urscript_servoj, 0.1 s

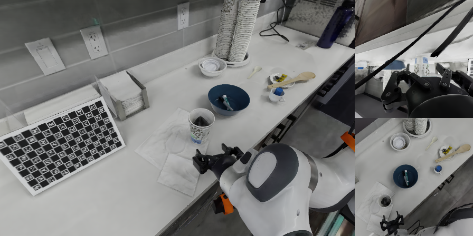R joints 37 18 17 -134 -87 117 147, 453 306 51, 78 -37 -51, 42 91 -2, 87. Camera 268 600 567, 52 -42 -74, -63 -78 0
servoj([0.6498, 0.3183, 0.2923, -2.3388, -1.5160, 2.0402, 2.5592])
rq_move(2)

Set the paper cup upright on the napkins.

servoj([0.6473, 0.3784, 0.2740, -2.2806, -1.5422, 2.0343, 2.5820])
rq_move(1)
